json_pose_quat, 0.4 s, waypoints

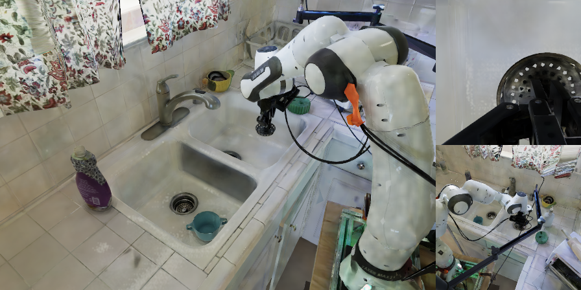R 433 -461 -5, -8 -8 -99, 18 98 -9, 11. Camera 214 564 761, 30 -70 -64, -92 -39 0
{"arm": {"position": [0.433, -0.461, -0.005], "rotation": [0.037, -0.094, -0.994, 0.044], "gripper": 0.011}}

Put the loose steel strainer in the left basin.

{"arm": {"position": [0.453, -0.344, 0.077], "rotation": [0.055, -0.105, -0.992, 0.046], "gripper": 0.000}}
